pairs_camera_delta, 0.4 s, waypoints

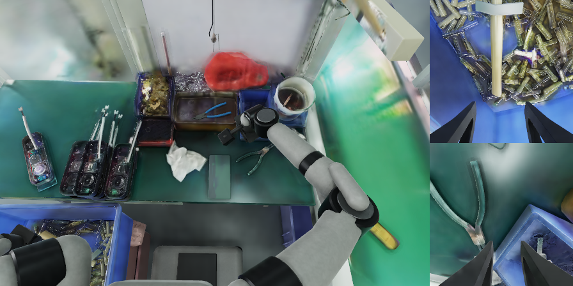R 122 -23 888, 10 40 91, -46 -79 40, 26. L -559 327 768, 0 45 89, -43 80 -41, 47. Camera 1108, 0 -46 -89

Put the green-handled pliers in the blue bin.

R: position x=-5 y=+43 z=-3 rotation rx=+0.4 ry=+3.5 rz=+2.7 grip=+2 | L: position x=+0 y=+0 z=+0 rotation rx=+0.0 ry=+0.0 rz=+0.0 grip=+2
